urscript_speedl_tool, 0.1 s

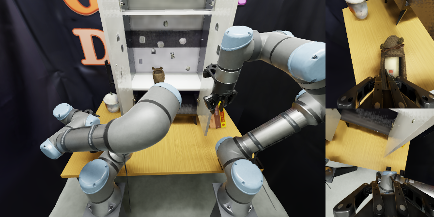R 231 372 523, 7 98 20, 96 -13 26, 38. L -421 663 646, 6 92 38, 95 7 -30, 13. Camera 791, 0 57 82, 100 0 0

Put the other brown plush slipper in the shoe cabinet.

speedl(in_tool([0.000, 0.000, 0.000, 0.00, 0.00, 0.00]), a=5) # right
rq_move(144) # right
speedl(in_tool([-0.011, 0.019, -0.041, 0.10, -0.12, -0.01]), a=5) # left
rq_move(254) # left
